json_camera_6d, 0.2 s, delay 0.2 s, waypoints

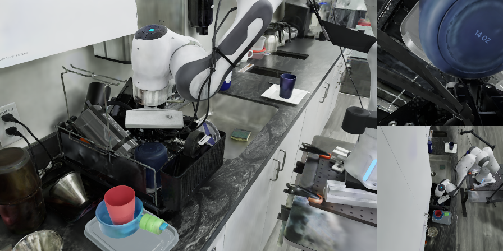R -112 55 888, -9 76 64, -99 -1 -12, 7. Camera 776, 1 -87 -49
{"arm": {"position": [-0.112, 0.055, 0.888], "rotation": [0.087, 0.649, -0.756, -0.992, -0.013, -0.125], "gripper": 0.007}}

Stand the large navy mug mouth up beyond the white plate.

{"arm": {"position": [-0.101, 0.017, 0.877], "rotation": [0.050, 0.698, -0.714, -0.969, -0.139, -0.203], "gripper": 0.000}}
